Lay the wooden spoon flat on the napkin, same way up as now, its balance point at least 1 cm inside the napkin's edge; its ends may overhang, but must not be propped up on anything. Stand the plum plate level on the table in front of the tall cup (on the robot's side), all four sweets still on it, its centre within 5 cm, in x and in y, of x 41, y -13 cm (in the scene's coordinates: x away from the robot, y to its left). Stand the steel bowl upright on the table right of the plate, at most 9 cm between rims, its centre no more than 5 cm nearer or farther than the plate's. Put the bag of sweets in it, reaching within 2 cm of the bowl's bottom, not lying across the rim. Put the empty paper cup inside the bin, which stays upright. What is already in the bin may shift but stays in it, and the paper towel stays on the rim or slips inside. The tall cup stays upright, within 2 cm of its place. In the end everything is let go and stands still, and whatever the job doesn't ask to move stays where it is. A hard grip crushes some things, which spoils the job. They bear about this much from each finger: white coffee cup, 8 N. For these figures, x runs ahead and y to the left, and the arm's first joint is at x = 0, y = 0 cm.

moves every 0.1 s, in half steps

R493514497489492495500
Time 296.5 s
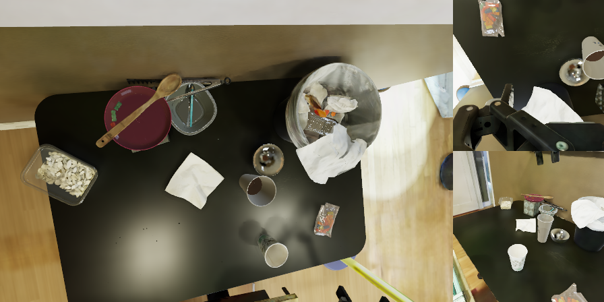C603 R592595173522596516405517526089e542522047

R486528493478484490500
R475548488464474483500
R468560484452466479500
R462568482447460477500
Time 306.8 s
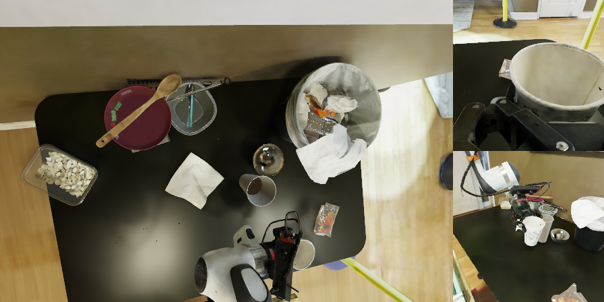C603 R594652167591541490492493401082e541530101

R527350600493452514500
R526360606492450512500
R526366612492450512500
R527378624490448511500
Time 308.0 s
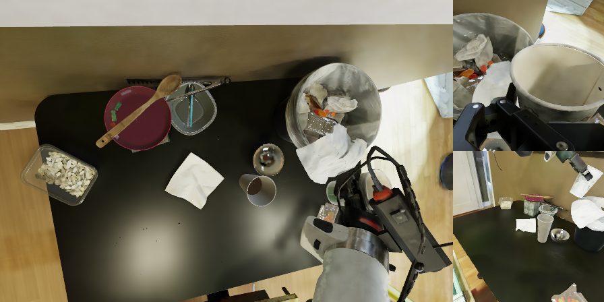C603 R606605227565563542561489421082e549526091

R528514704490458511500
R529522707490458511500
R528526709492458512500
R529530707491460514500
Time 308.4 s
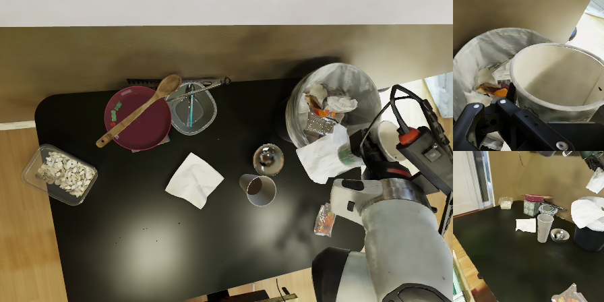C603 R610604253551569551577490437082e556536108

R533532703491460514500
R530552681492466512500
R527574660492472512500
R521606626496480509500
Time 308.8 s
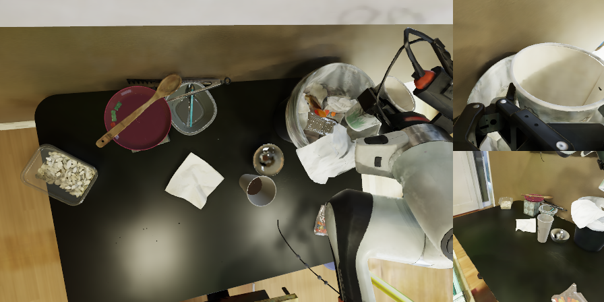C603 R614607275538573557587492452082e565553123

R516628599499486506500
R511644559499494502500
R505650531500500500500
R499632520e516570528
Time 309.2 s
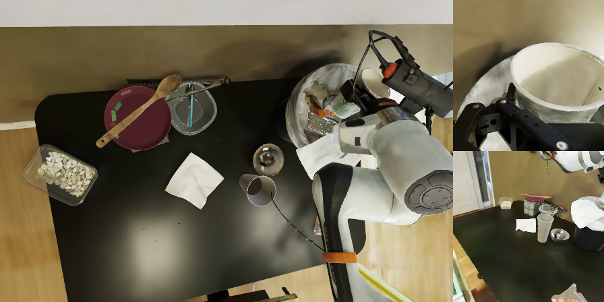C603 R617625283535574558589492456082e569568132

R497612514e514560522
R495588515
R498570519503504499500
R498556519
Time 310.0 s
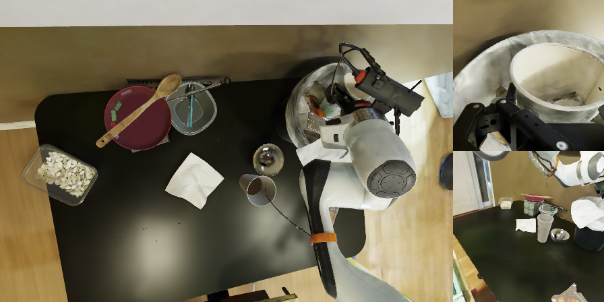C603 R617638285536573558589491456082e570575135

R486528497497502505500
R488530497
R488530497
R488530497
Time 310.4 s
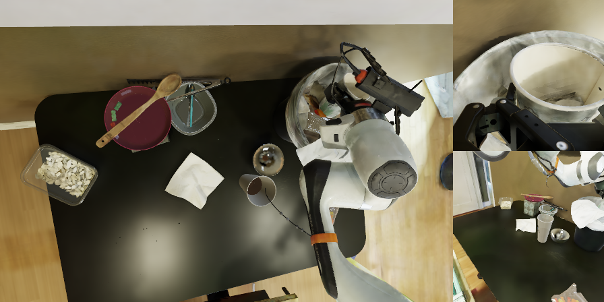C603 R617638285535574558589492456082e570576134

R488530497
R491528496
R495522496
R499512497
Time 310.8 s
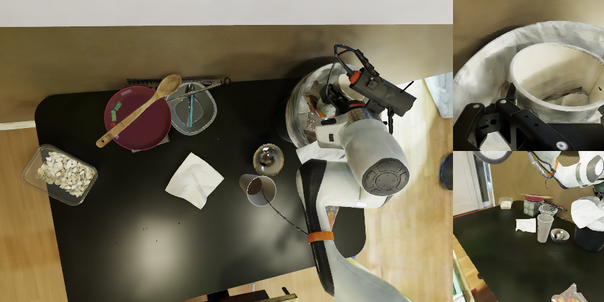C603 R616642284534575557589493456082e571577135

hold
hold
R502494501
R502494501
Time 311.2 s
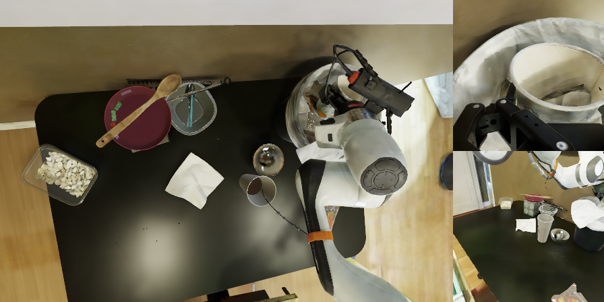C603 R616643284534575556589493455082e571577135

R502494501
R502496501
hold
hold
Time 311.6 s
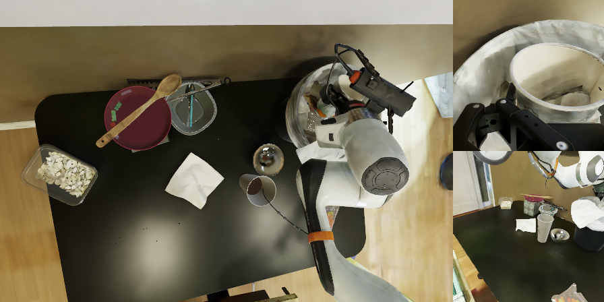C603 R616642284535575556589493455082e571577135

hold
hold
R500504500500500500507
R502506501500500500507
R502506501500500500505
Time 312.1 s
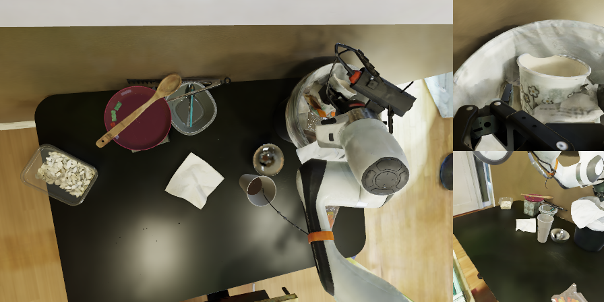C603 R616642284535575556589493455089e571577135

R502506501
R502506501
R502506501
R502506501
R502504501
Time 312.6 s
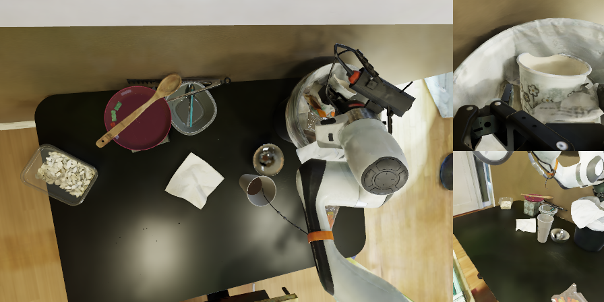C603 R616643284535575556589493455089e571577135

hold
hold
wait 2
R494474486
R488452470504500497500
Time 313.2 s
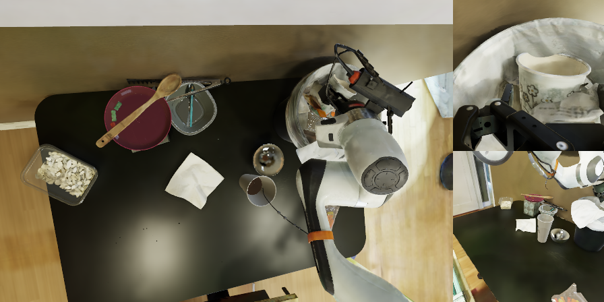C603 R616642284535575556589493455089e571576134

R472414442504502500500
R457386415503504504500
R447384370503516517460
R442394334504526529460
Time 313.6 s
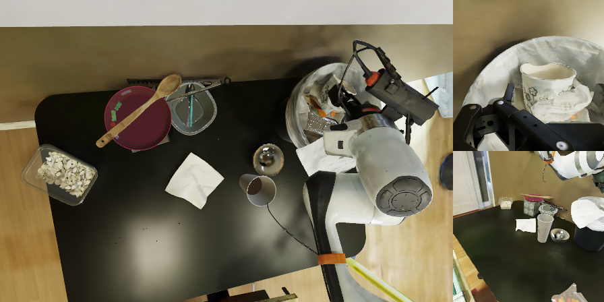C603 R612626279536573559587497451080e569562128

R445426298506540538460
R447456274509550546460
R448478259511556550469
R450488254512560553478
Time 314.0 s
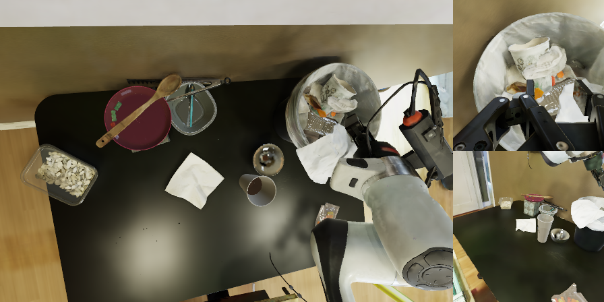C603 R607617257534576556572518432043e564541111

R450488254514562553487
R453482257517562553500
R454478260519564552500
R455476263519564552500
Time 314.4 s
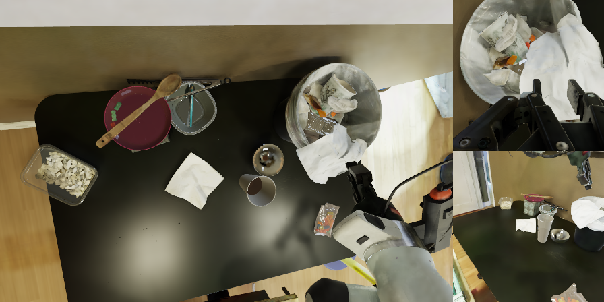C603 R602613230530580553540539417034e554527091

R455486276519564553500
R453494289516562554500
R460510316517558557500
R465524339516556559500
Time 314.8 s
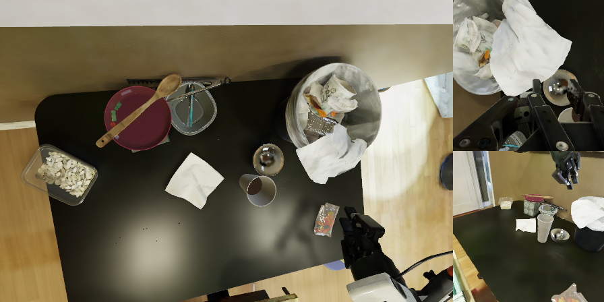C603 R598612205523583551501552415034e544521071

R472538369517552562500
R477550391519548562500
R487566421518546564500
R496578445516542563500
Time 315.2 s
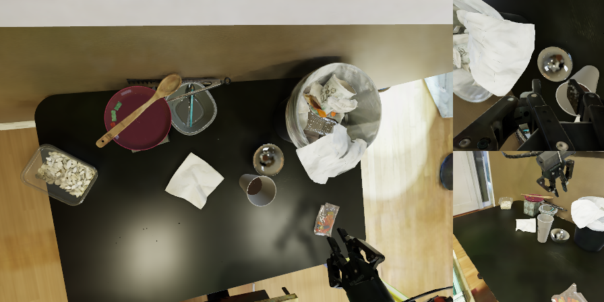C603 R596619192509584554462553424034e544521063

R504588469517540566500
R508594488517538566500
R513604504516536568500
R517606519517532566500
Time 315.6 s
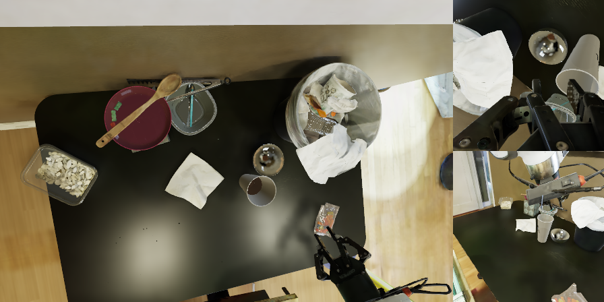C603 R596633189491579561430538440034e550521069

R527606531519532567500
R536610535520532565500
R538616541520534563500
R540622542521536561500
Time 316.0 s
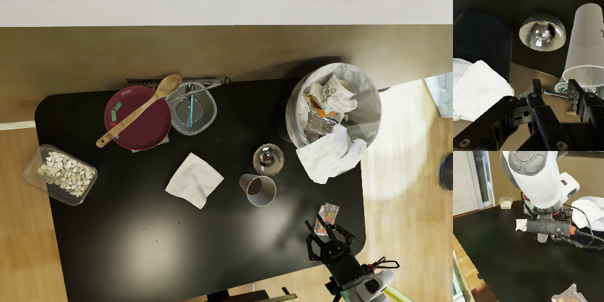C603 R598648193475566570411513456034e555526087

R534636559521542557500
R528648571522546551500
R514650585518546531500
R504648593511544514500
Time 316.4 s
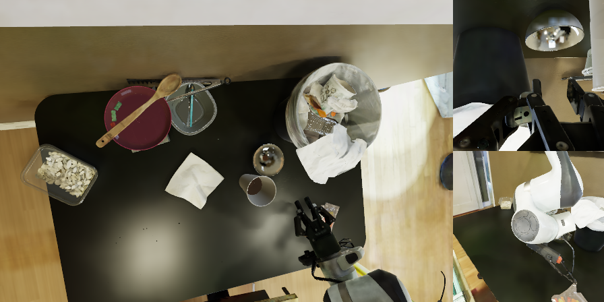C603 R600668203477552582403492478034e560537108

R497618585507536499500
R495588575504530491500e472570584
R503560553502524487500e464550560
R509542537500520487500
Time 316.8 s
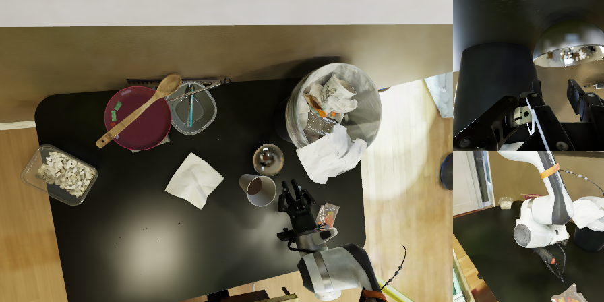C603 R596682215488549586401491491034e558548122

R514530522497516488500
R519522511497514488500
R521508497498510490500e472510513
R519498485501506494500e473500505
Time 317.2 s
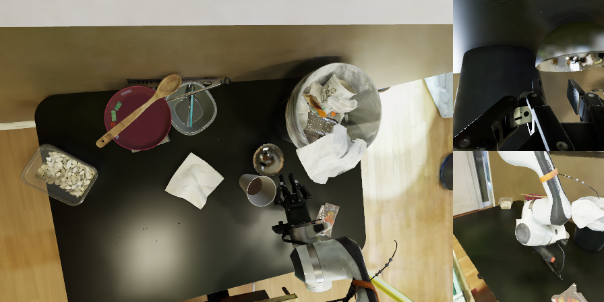C603 R595685219492549587400494494034e555551125

R516496481500504496500
R511496481
R510498480
R510498480500506500500
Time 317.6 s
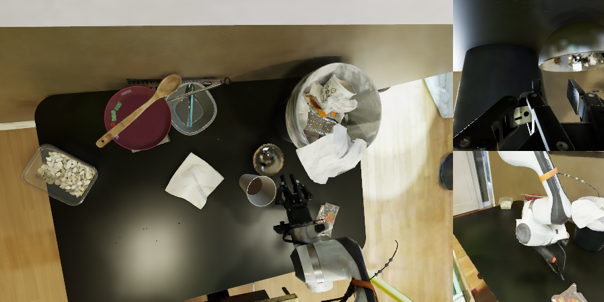C603 R596684219492549587400495494034e553552126

R507498481500506500500
R507498481
R504498482
R502496487
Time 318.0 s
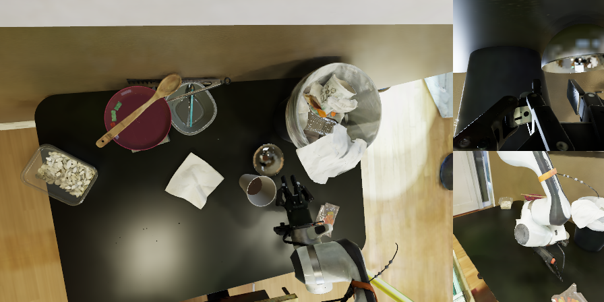C603 R597685217494549587400495496034e553552126

R500494491
R499492497
R498492499
R500492500
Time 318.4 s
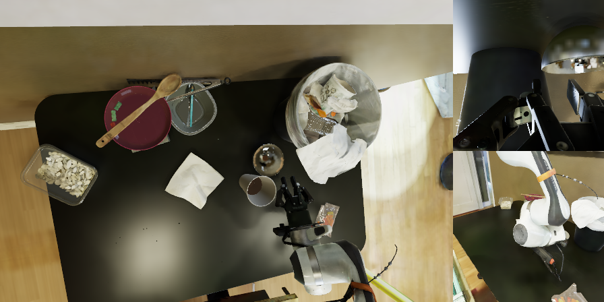C603 R597685217495549587400495497034e552552126

R500492500
R500496500
hold
hold
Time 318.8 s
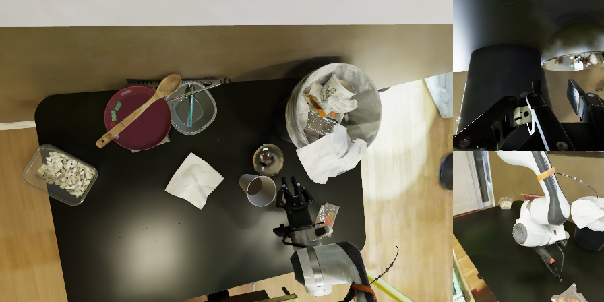C603 R597684217495549587400495497034e552551126

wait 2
R504520524498502499500
R505540549
R505556571
R506572588e483588563
R507578586494502499500e481592562
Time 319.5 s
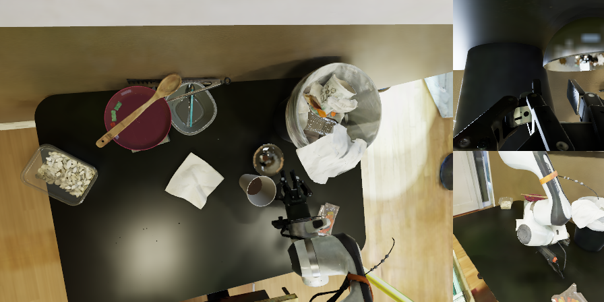C603 R597686224495547588400496497034e552556129

R506576579494502499500
R506568570493502501500
R507558563495504502500
R510548554495504502500
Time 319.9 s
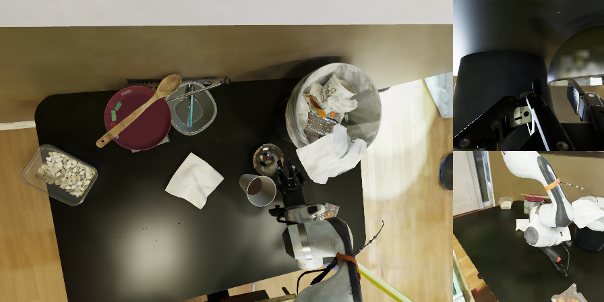C603 R597692232496548588400496497034e550564134

R507544546495504502500
R504532529495500502500
R499524515
R500520509
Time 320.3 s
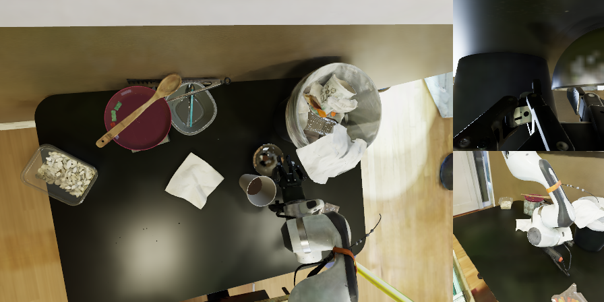C603 R597694235496547588400497497034e550566136

R498520508
R498520508
R498520508
R498520508
R498520508
R498518508
R499516506
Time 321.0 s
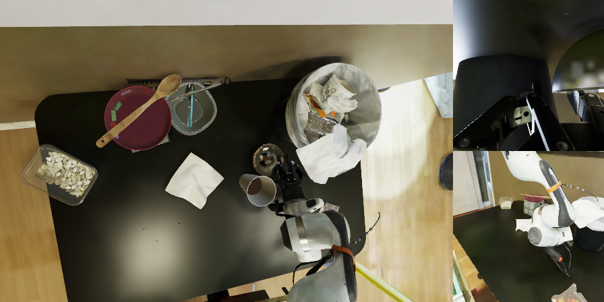C603 R597695236496549587400496498034e550567136

R498512504
R499508502
hold
hold
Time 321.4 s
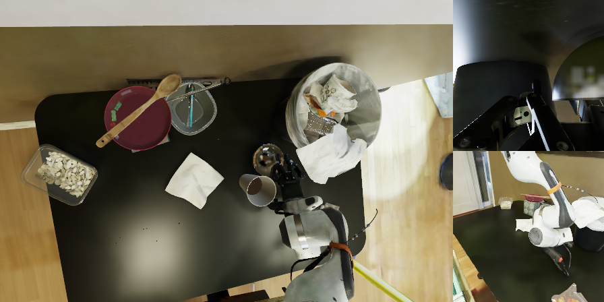C603 R597697236496550587400496497034e549569137

hold
R501496498
R501496498
R501496498
R501496498
R501496498
R501496498
R501496498
R501496498
R501496498
R501496498
R501496498
R501496498
R501496498502498501466
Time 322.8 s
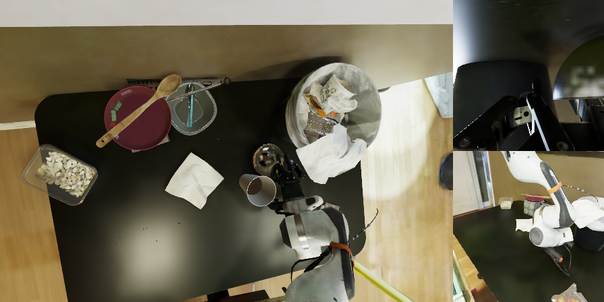C603 R597697236495550587400496497033e550569137

R499498497502498501466
R498498499502500501470
R496500498502500501479
R496500500502500501488
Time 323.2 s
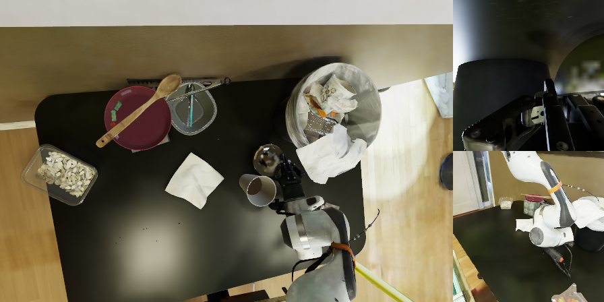C603 R597696236495549587400496497008e550568137

R495502497500500500493
R495504496500500500493
R495504496500500500493
R497504496
R497504496
R496504498
R498504499
R498504499
R498504499
R503488495
R507472490497498501493
